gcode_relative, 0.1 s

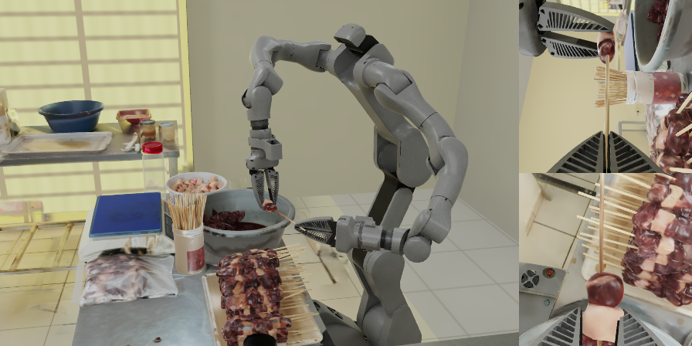R 416 223 230, -3 20 -98, 99 16 0, 33. L 384 404 225, 77 -64 -1, -1 1 -100, 2. Camera 968 1692 905, -32 -88 -34, -94 34 0

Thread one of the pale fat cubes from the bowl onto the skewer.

T1 G91 G1 X-0.5 Y1.4 Z0.0 A0.0 B0.0 C0.0 S30.4
T2 G91 G1 X0.0 Y0.0 Z0.0 A0.0 B0.0 C0.0 S0.0
